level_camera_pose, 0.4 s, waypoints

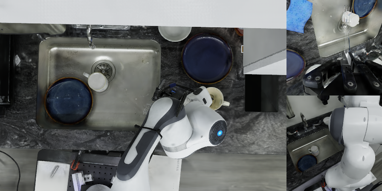R 59 1134 65, -41 84 36, -88 -47 9, 10. Camera 1509, 0 100 4, 100 0 0
R515783266459584536412453509010

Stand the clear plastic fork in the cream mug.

R547769267460579546410477463000
